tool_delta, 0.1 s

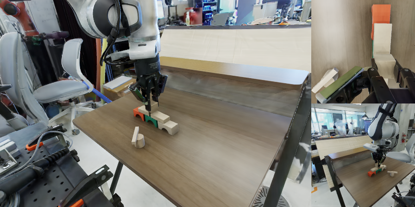R -40 263 516, -1 100 1, 74 0 68, 29. Camera 334, -5 45 89, 99 10 0

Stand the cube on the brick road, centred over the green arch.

R499502504500498500471
